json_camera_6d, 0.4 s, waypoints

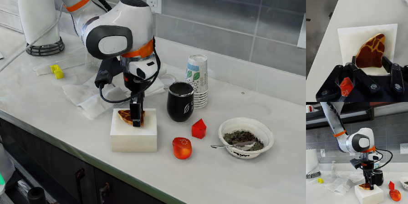R -44 45 1034, -1 83 56, 7 -56 83, 63. Camera 687, 1 -83 -55
{"arm": {"position": [-0.044, 0.045, 1.034], "rotation": [-0.997, -0.048, 0.058, 0.075, -0.556, 0.828], "gripper": 0.063}}

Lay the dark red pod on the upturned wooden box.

{"arm": {"position": [-0.042, 0.048, 1.033], "rotation": [-0.998, -0.047, 0.052, 0.069, -0.556, 0.829], "gripper": 0.023}}
